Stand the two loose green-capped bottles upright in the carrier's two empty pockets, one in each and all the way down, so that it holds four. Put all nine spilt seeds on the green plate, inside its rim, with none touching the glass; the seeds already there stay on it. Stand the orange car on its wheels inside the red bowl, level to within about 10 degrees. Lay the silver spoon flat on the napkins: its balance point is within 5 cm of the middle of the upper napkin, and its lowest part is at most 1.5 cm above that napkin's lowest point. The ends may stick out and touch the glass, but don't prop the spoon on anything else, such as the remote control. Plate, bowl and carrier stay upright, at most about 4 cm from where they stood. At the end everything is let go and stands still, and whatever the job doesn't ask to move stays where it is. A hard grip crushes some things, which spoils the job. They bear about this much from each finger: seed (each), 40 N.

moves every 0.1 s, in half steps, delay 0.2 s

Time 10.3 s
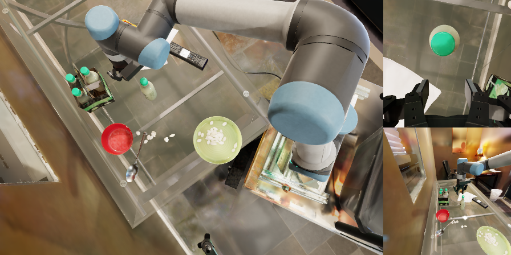C580 R448706335501600499432500427044

R501496505
R502494504
R502494504
R501496503
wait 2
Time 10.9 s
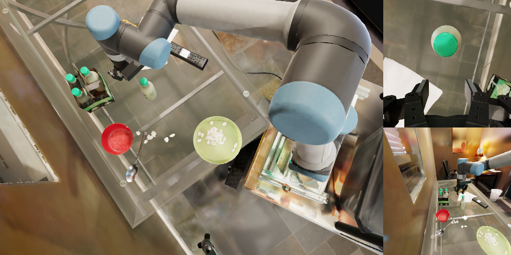C580 R449706336501600500432500427044

hold
R513500489
R525500478
R543500460
R550498451
R543498456
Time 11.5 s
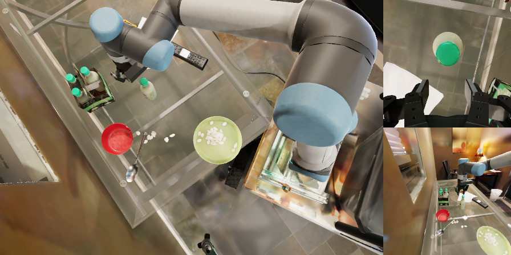C580 R453706333501600500432500427044

R529498468
R511500486
R505500491
R500500496
